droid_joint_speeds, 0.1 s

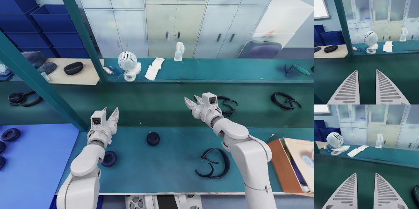R joints -73 -1 2 -111 0 -60 3, 476 -242 181, 89 1 -46, 1 -100 -1, 48. L joints 73 6 4 -107 1 52 -8, 491 199 183, 90 -11 -41, -16 -98 -8, 47. Base. Camera 80 44 744, 57 -13 -81, -22 -98 0

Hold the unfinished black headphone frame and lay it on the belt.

[-0.25, -0.07, 0.07, -0.33, 0.03, -0.14, 0.08, 0.62, 0.12, 0.30, 0.11, -0.14, 0.00, -0.06, -0.20, 0.64, 0.000, 0.000, 0.00]
